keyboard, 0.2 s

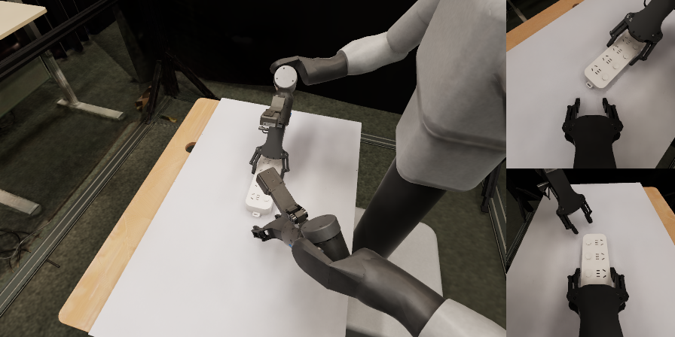R 41 641 507, -20 64 -74, -97 0 26, 72. L 36 645 353, -32 77 56, 87 0 50, 56. Camera 693, 0 77 63, 100 0 0

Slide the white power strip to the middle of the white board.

R> d6 f1 w24 L> d4 r2 w7
